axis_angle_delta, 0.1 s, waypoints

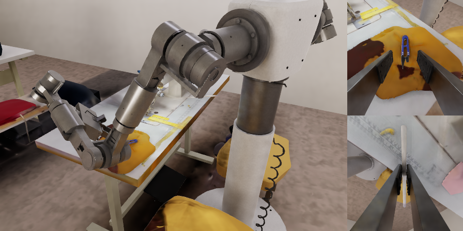R 439 -178 47, 3 1 -100, 85 -52 2, 7. L 388 410 66, -24 -66 -71, -94 35 0, 45. Camera -407 830 655, 63 -60 -49, -69 -73 1

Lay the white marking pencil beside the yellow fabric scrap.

right position: 0.2 8.6 -0.7; rotation: -0.03 -0.35 0.94 28.2; gripper: 0.0
left position: -0.1 -0.2 -0.1; rotation: 0.72 0.65 -0.24 0.4; gripper: 4.4
